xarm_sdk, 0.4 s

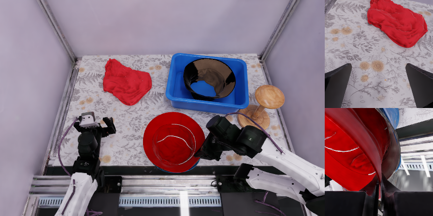R 84 -109 176, 23 43 -87, -44 -76 -49, 1. L 259 308 128, 99 7 -14, 9 -98 15, 92. Camera -186 16 976, 51 1 -86, 0 -100 -2
right.set_servo_cartesian([84.2, -109.4, 176.1, -150.8, 0.8, -29.5])
right.set_gripper_position(13)
left.set_servo_cartesian([258.6, 308.4, 128.2, 134.6, -78.1, 50.1])
left.set_gripper_position(850)

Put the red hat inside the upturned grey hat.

right.set_servo_cartesian([88.1, -107.6, 153.5, -149.8, 0.3, -30.0])
right.set_gripper_position(0)
left.set_servo_cartesian([258.6, 308.4, 128.3, 134.5, -78.1, 50.3])
